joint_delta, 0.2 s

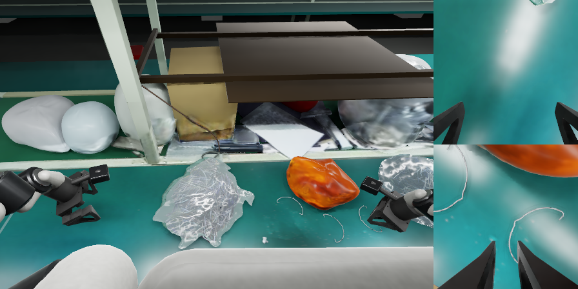R joints -12 87 -44 -102 35 20 -27, 353 -421 53, 19 19 -96, 68 -74 -1, 21. L joints 47 76 48 -123 10 22 -71, 369 401 118, 13 -28 -95, -91 -42 0, 89. Torso joints 673. Base. Camera 63 59 672, 70 -1 -71, -1 -100 0

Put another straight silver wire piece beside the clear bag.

R500500502504499500500501
